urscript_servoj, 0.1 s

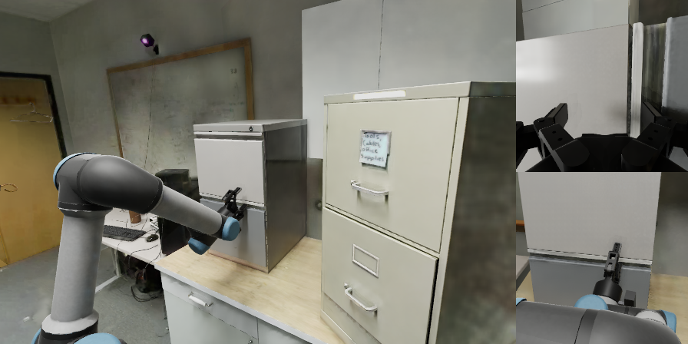R joints -180 -73 110 -61 95 -90, 704 112 370, 91 -9 41, 41 0 -91, 85. Camera -183 -561 739, 81 54 -23, 54 -84 -4
servoj([-3.1427, -1.2745, 1.9143, -1.0625, 1.6567, -1.5703])
rq_move(0)

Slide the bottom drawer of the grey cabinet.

servoj([-3.1456, -1.2791, 1.9144, -1.0684, 1.6568, -1.5691])
rq_move(1)
